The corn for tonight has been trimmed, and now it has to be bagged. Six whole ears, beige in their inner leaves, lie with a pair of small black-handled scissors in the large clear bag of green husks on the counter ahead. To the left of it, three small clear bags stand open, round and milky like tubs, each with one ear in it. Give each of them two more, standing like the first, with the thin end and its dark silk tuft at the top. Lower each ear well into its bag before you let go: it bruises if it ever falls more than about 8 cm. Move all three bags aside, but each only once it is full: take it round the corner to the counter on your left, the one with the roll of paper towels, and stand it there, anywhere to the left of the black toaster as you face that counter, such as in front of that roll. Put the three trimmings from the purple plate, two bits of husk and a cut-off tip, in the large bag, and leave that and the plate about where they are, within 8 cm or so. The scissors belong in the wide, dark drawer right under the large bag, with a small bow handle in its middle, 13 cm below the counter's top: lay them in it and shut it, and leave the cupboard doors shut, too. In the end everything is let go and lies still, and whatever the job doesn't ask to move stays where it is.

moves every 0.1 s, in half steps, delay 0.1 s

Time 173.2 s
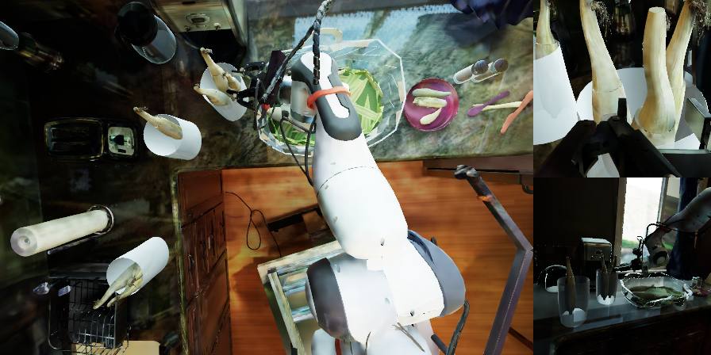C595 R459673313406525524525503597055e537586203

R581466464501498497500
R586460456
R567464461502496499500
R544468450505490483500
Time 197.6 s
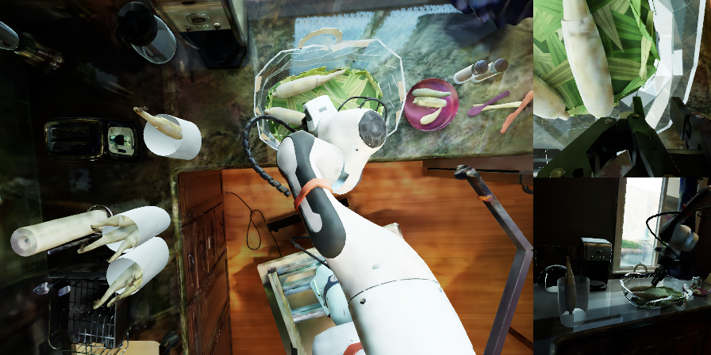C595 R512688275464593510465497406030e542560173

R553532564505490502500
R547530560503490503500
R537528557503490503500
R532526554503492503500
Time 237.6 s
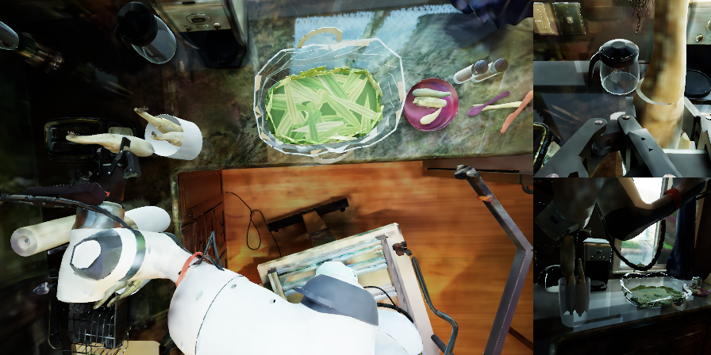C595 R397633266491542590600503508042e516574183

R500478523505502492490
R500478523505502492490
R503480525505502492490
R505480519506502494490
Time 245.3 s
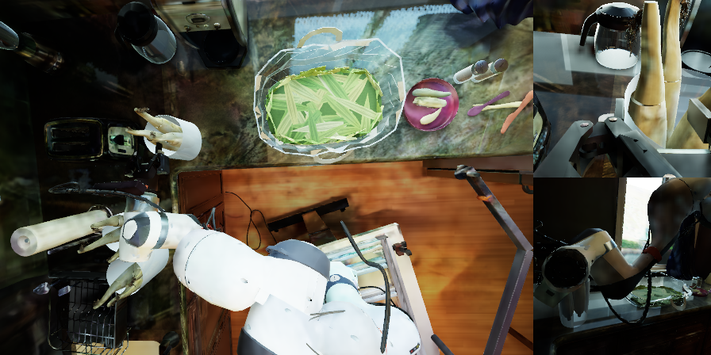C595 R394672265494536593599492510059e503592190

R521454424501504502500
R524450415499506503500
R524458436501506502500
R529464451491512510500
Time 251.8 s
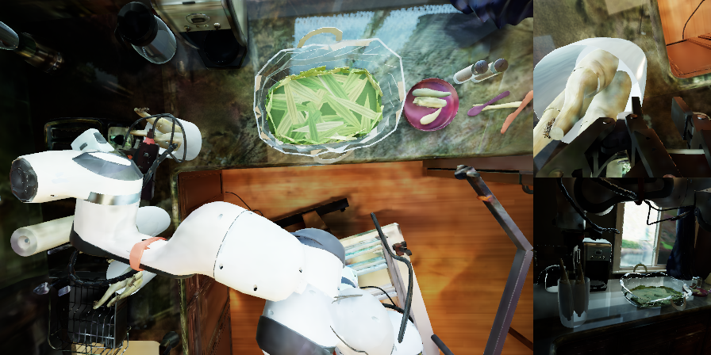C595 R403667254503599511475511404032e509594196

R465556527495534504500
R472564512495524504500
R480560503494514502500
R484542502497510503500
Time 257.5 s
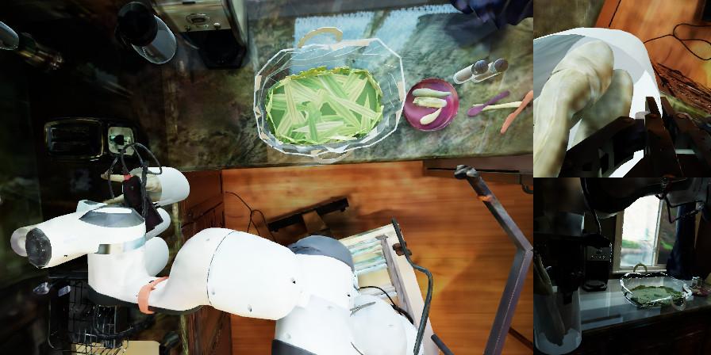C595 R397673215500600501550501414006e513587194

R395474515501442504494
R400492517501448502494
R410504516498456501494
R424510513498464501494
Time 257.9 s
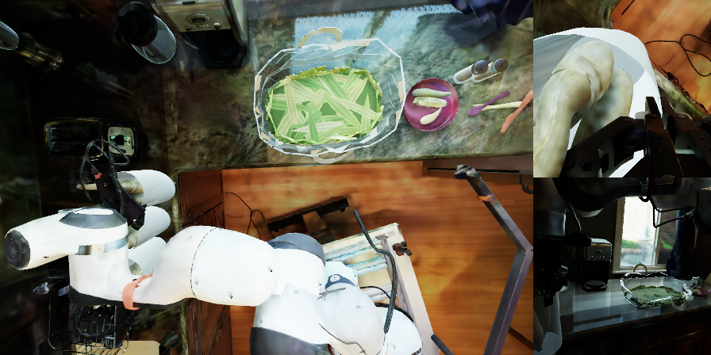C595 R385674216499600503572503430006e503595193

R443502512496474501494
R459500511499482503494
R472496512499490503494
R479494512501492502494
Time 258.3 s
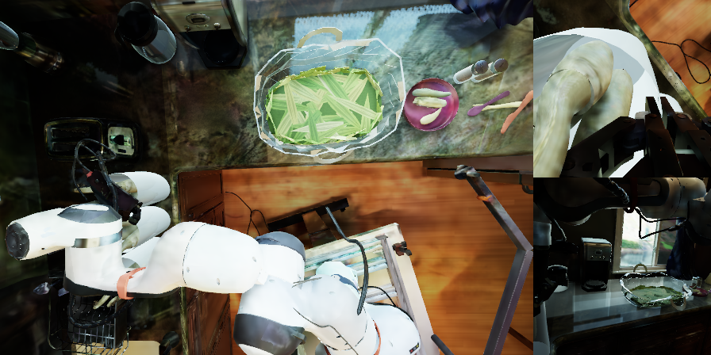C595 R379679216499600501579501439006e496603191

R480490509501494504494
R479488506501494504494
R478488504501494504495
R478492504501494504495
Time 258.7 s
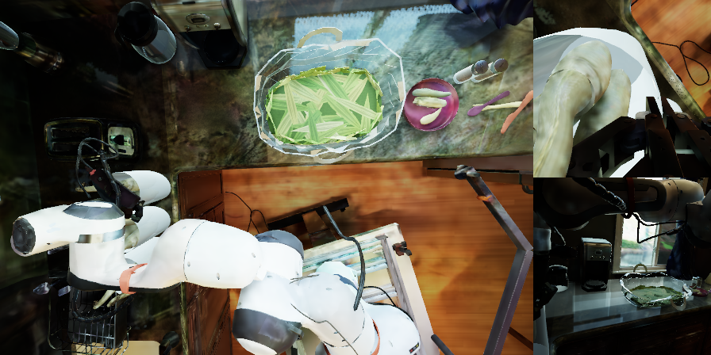C595 R379682217500600501580501440005e495605191

R478498504501494504495
R478498504501494504495
R478498504501494504495
R478498504501496504495
R478498504499496504495
R478498504499496504495
R480498503e487504488
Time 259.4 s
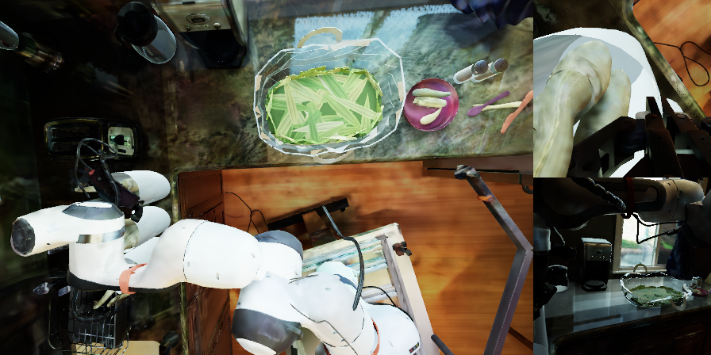C595 R378682217499600501581501441005e495605191

R484498502e490500489
R489498500
R493498498
hold
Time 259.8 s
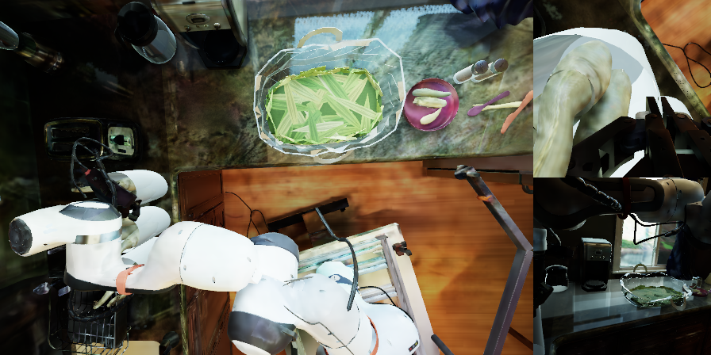C595 R376682218499600502582502442005e493606189

hold
R503498497
R505498496
R505498496
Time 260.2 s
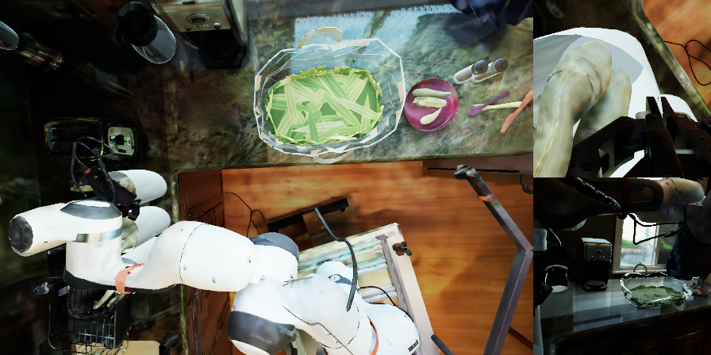C595 R375683218497600501581503442005e493606189

R504498494
R504498494
R504498494
R505498496
R505498496
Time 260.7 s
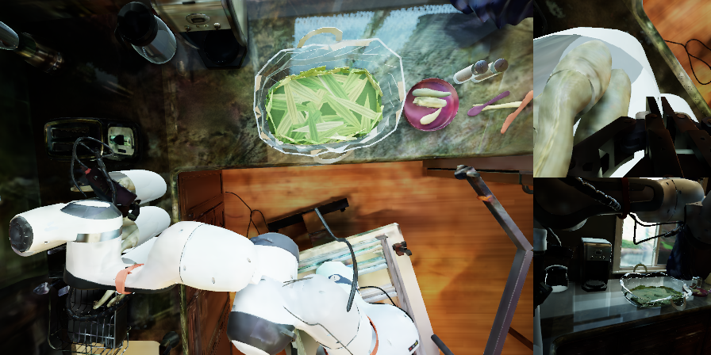C595 R375683218497600501581503442005e493606189

R506498498
R506498500
R505498502
R505498502
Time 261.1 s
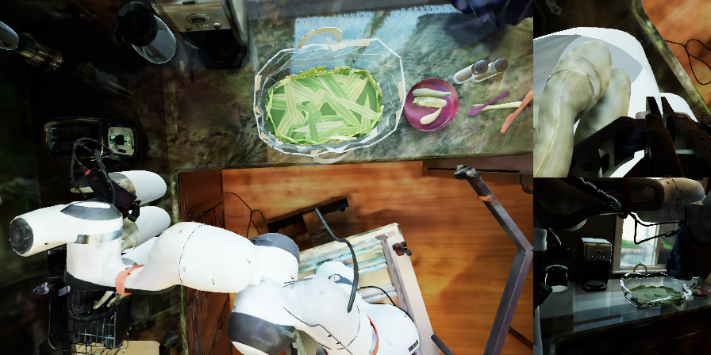C595 R375683217497600501582503442005e493606189

R505498502
R505498502
R505498502
R503498503
R503498503
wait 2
R503498501502500499525
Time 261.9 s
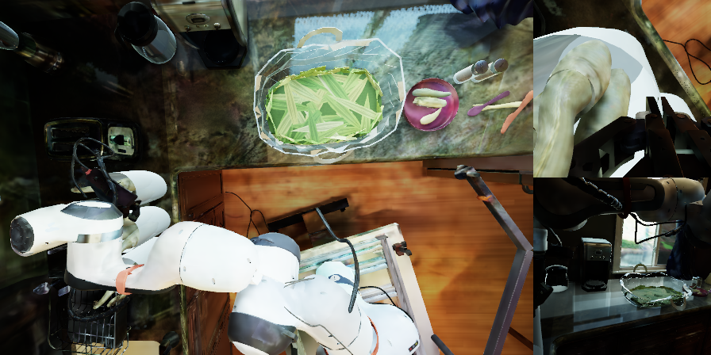C595 R375683217497600500582502442005e493606189

R503498501502500499525
R503498501502500499523
R503508497499500498513
R502516495
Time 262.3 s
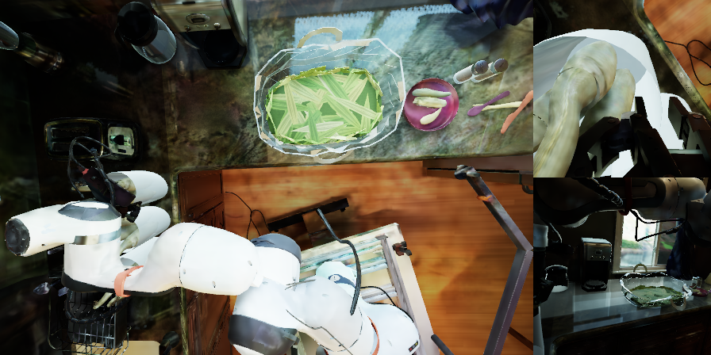C595 R375680218496600502582504442026e494604189

R502518495
R501514497
R499512498
R498508501
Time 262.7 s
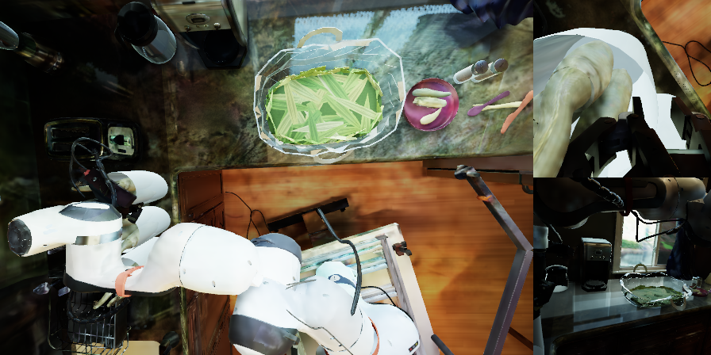C595 R376681217497600501582503443030e494604189

R498504501
R496500501
R497498503
R498470501
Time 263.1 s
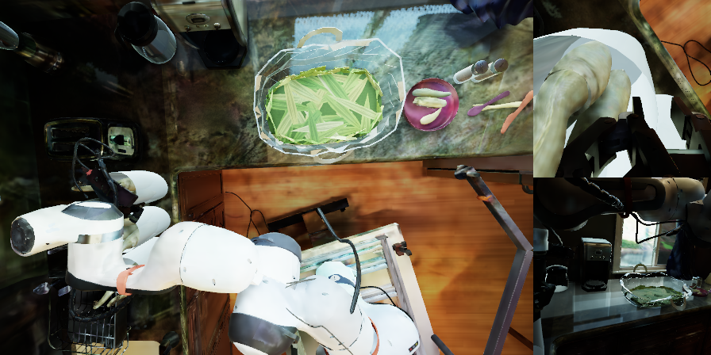C595 R376683217498600501582502442030e494605189

R499442498
R518410485
R537386474502502499500
R555400470
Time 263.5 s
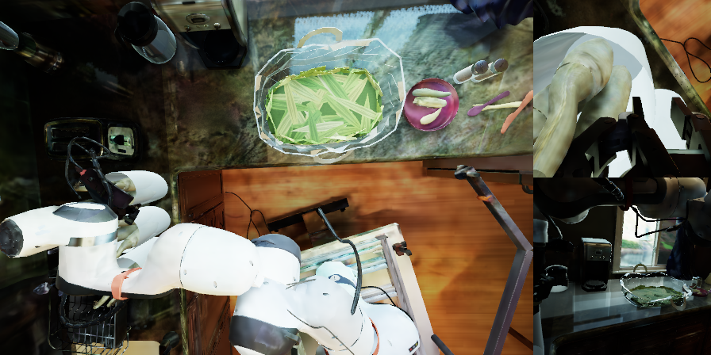C595 R376676217497600500581503442030e495603189

R567426467
R570456470
R565480474501502496500
R555490476
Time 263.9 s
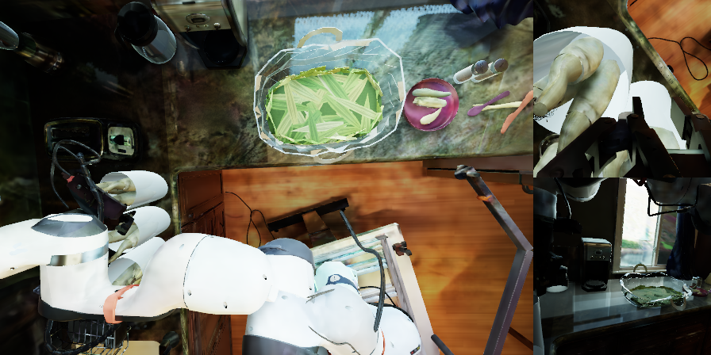C595 R381664214496600501581504441030e500595190

R543492478
R533490480
R527488482
R525486482
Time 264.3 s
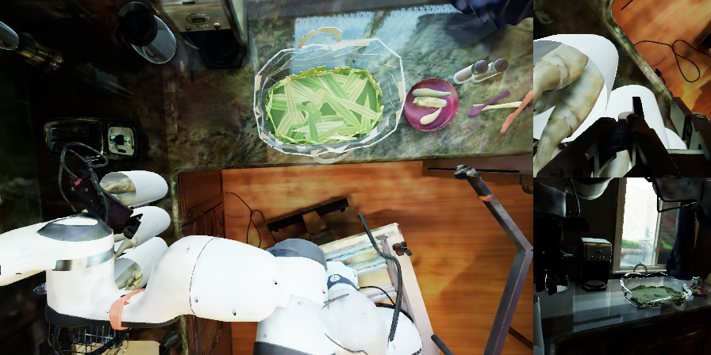C595 R387663212499600501580501440030e506590191

R524486485
R521488486501502504500
R515490488e522464486
R511494490
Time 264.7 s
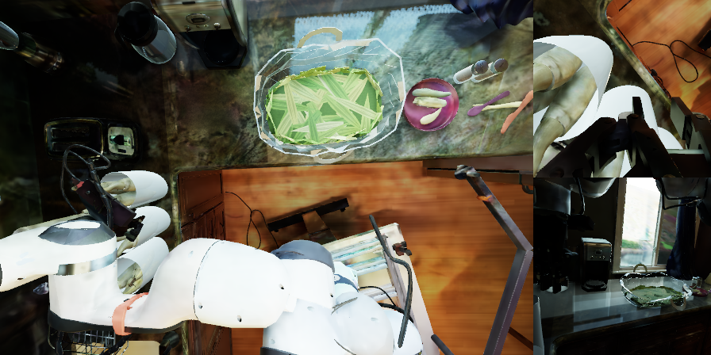C595 R389662211499600501580501440030e508588191

R508494493
R508496497
R506496500
R507496502
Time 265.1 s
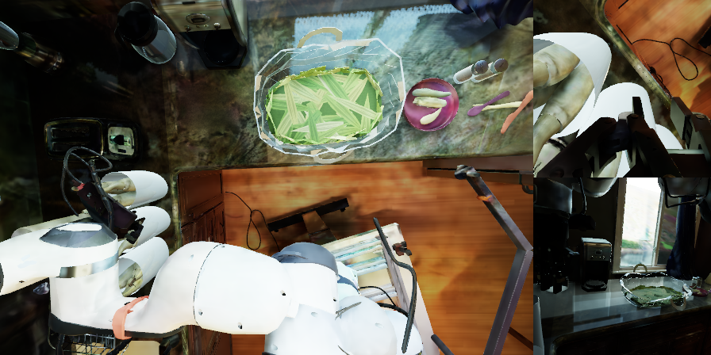C595 R390661209498600500580502440030e509586191

R507496502
R504498501
hold
hold
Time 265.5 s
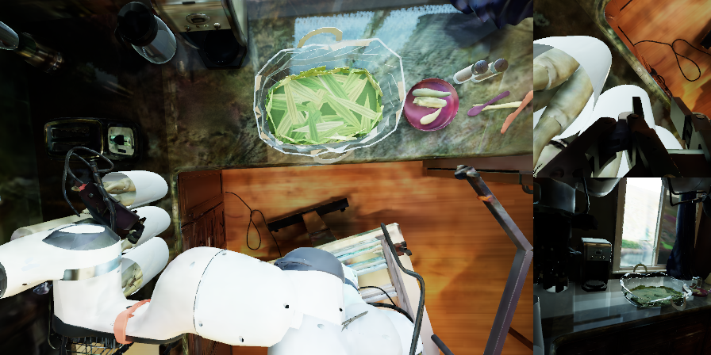C595 R391661210498600501579503439030e510584190

R495502498
R496502499
R496500499
R496500499
R496500499
R496500499
R496500499
R496500499
R496500499
R496500499
R496500499
R496500499
R496502499
R497502497
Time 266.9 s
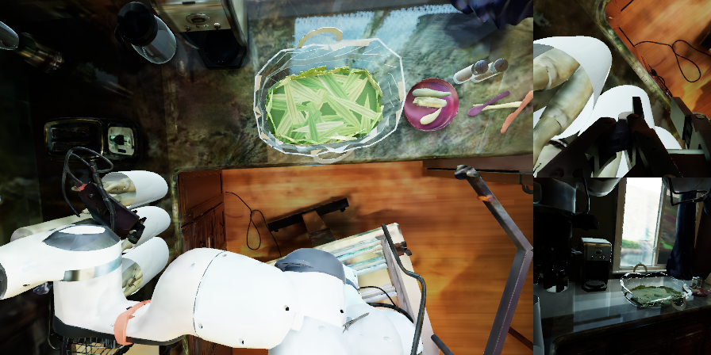C595 R391661210497600502580503440030e510584189

R497502497
R497500497
hold
hold
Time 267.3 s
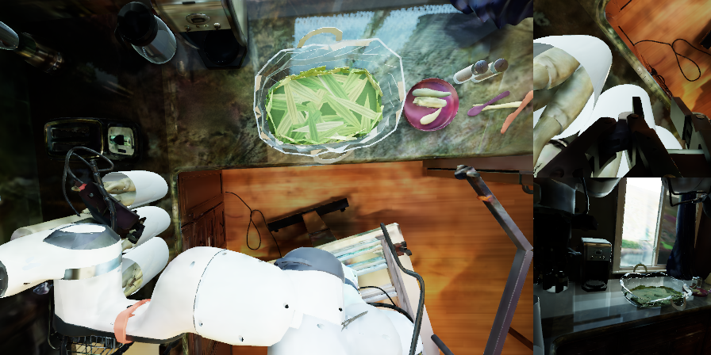C595 R391661210497600501580503440030e510584190

R532496499499502498521
R562494501499504498521
R592490501499504498518
R593492505504504499508
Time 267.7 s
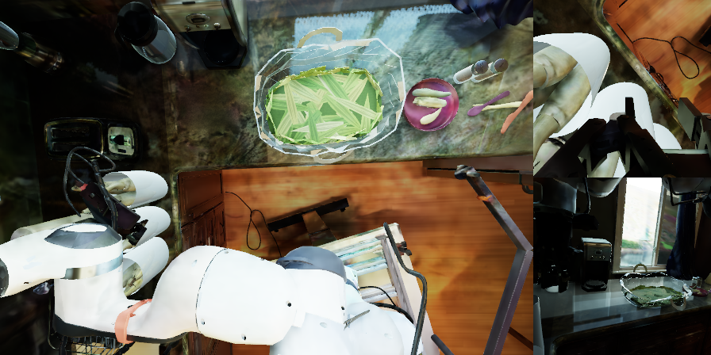C595 R391661209497600500580502440043e511584190

R606492504506506498500
R613496502508506497500
R623498500508506497500
R610500503509504495500
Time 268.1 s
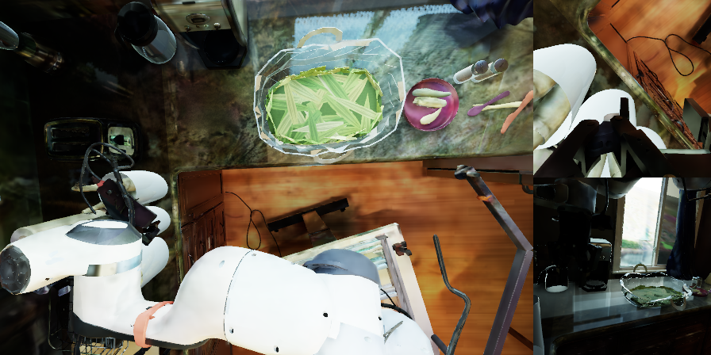C595 R403658210496600497578501438052e523577191

R615502505509504495500e579422435
R616504503509504495500e575422424
R623504504511506494500
R611506507512506493500
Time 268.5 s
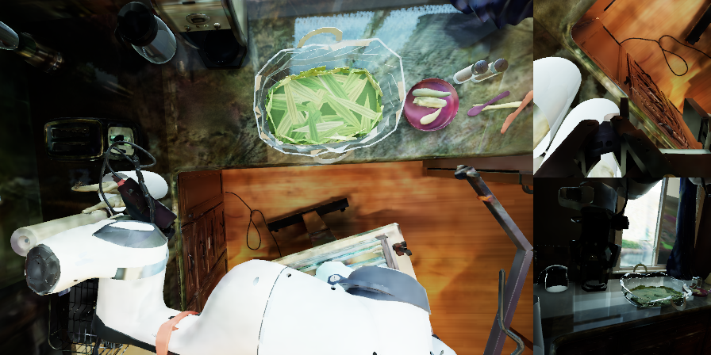C595 R415657210495600496577501436052e534570187

R613510508512506493500
R615512507511506494500
R624512506511506494500
R607518508510506492500
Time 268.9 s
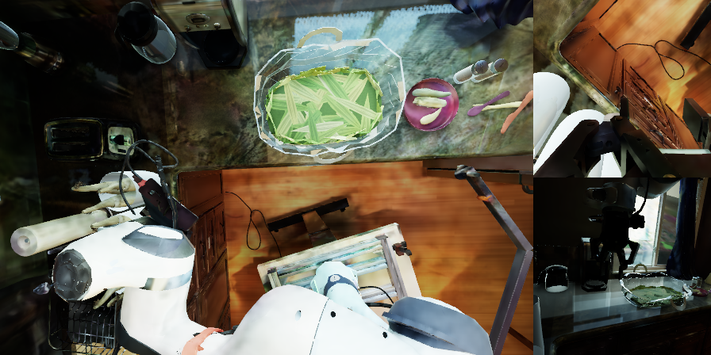C595 R429654211495600497576502435052e544563181

R605522507508506493500
R604524505506506494500
R610520505507506495500
R593518505505504496500
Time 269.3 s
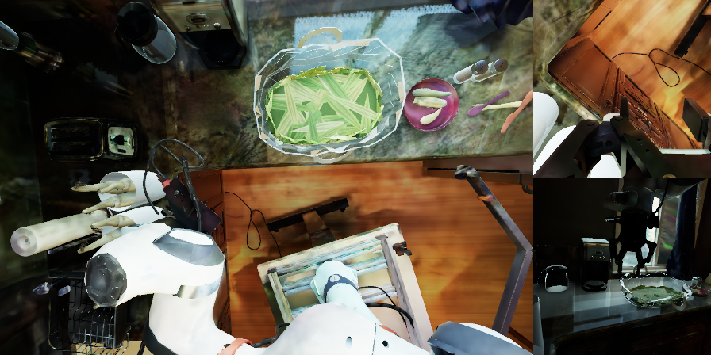C595 R442654212497600499574502433052e555560176

R594516502503504497500
R597512499
R609510497503506497500
R596508495503506497500
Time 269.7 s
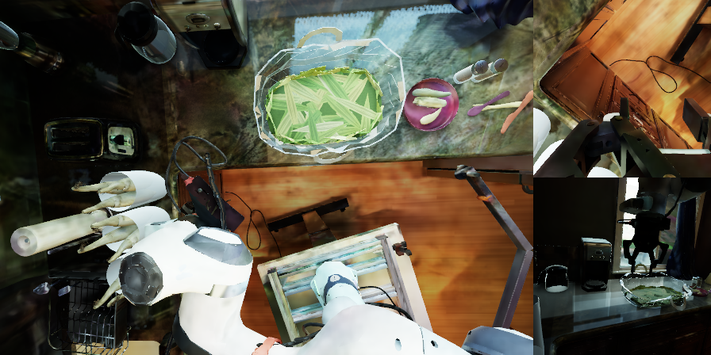C595 R452654214497600500574502432052e565561174

R600508494501508497500
R604510494501508496500
R614510497502508495500
R597510497502508495500
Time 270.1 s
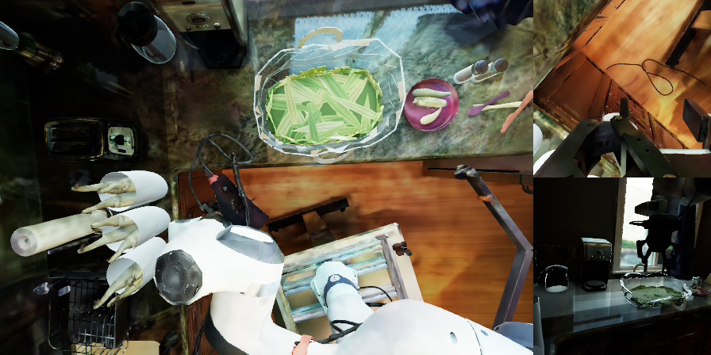C595 R467654215496600499572502431052e579565173

R597510497503508497500
R601512497502508495500
R611512500504508494500
R594512500504506494500
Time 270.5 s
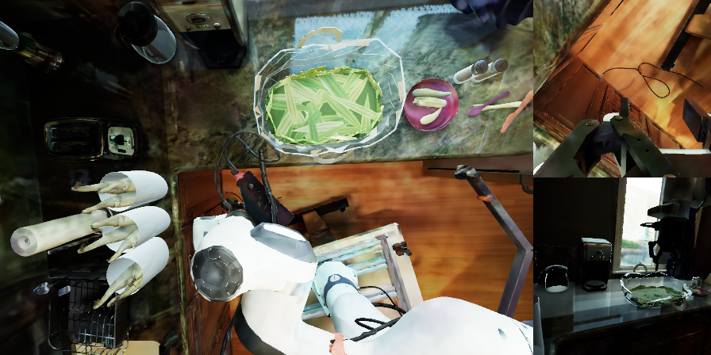C595 R479653216496600499570502429052e591569171

R597514503505506496500
R600516506502504495500
R610518509504504494500
R594516506504502494500
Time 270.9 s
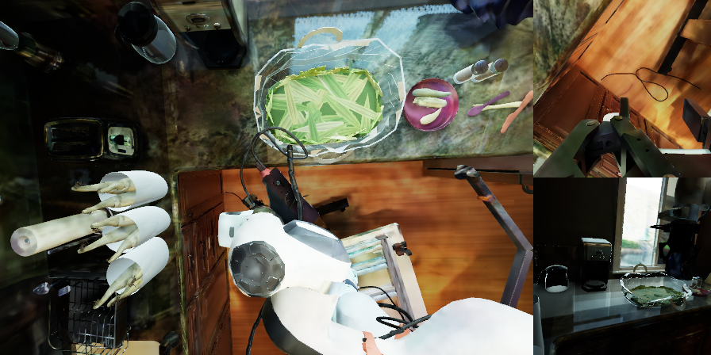C595 R491654218496600499568502426052e601575166

R594516506504504494500
R596518508504504494500
R605520513504504492500
R591520510504502494500
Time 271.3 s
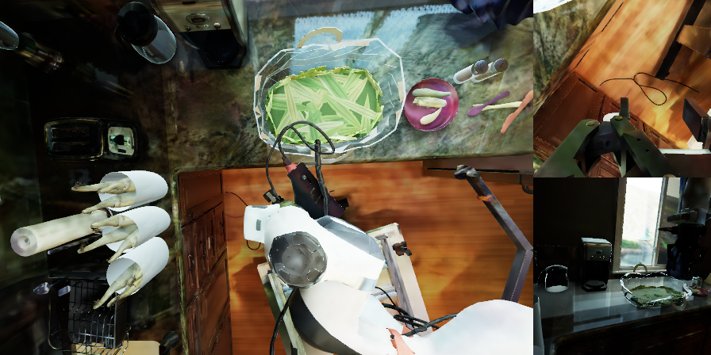C595 R503655221496600499566502425052e609580160

R591522512502502495500
R593526515502502495500
R601530521502504493500
R586528516502504493500
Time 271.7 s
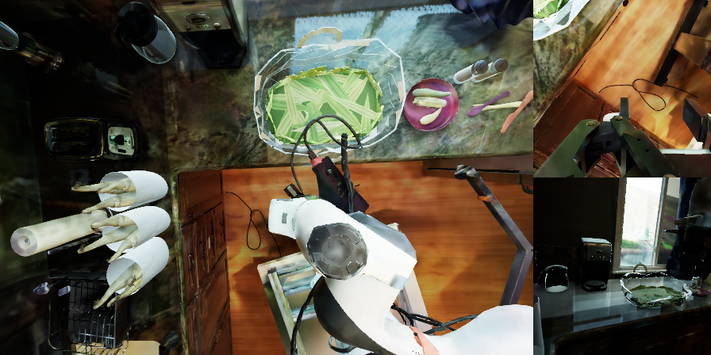C595 R515656225496600500564503424052e615584154

R586530516502504493500
R588532519502504493500
R596534525500504494500
R583532519500502494500
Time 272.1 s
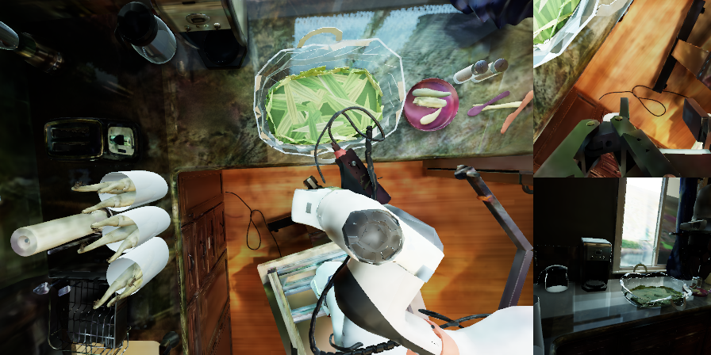C595 R527658229496600501563503422052e618588149

R585530523500502494500
R587530528500504494500
R593532534500504494500
R580528528500504494500
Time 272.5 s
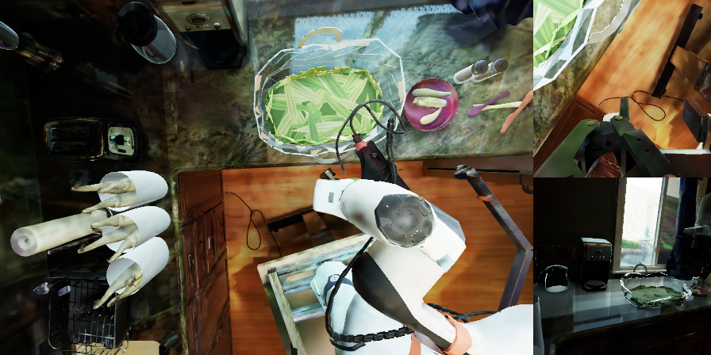C595 R537662233495600500561503421052e621591144

R581528530500504494500
R584530533499504492500
R590534538499504492500
R577530532499504492500
